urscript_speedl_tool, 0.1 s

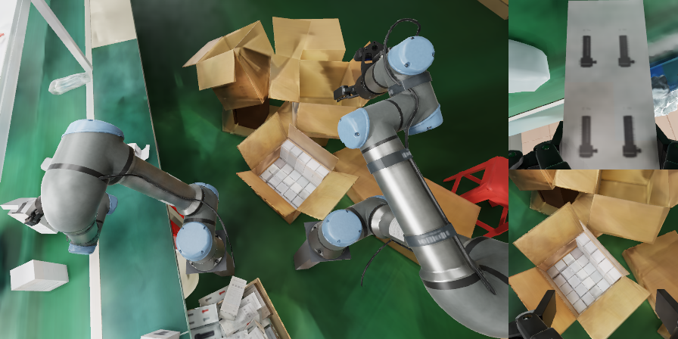R 307 606 579, -3 88 48, 100 -2 10, 88. L -868 883 287, -84 54 -8, -5 -21 -98, 69. Camera 1029, -2 89 46, 100 2 0

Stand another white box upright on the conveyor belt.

speedl(in_tool([0.000, 0.000, 0.000, 0.00, 0.00, 0.00]), a=5) # right
rq_move(0) # right
speedl(in_tool([0.013, 0.024, 0.062, 0.00, -0.15, -0.44]), a=5) # left
rq_move(54) # left
